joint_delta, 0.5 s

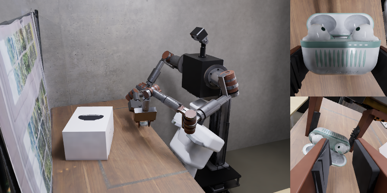R joints -54 88 62 -75 69 54 -74, 493 111 155, 16 92 -37, 94 -2 35, 21. L joints 19 65 -25 -83 -84 84 34, 492 173 127, -6 -38 -92, -99 17 0, 61. Camera 1037 1672 915, -33 -88 -34, -94 35 0

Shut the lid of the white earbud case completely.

R459514535505509508641499 L495506500493503499488488
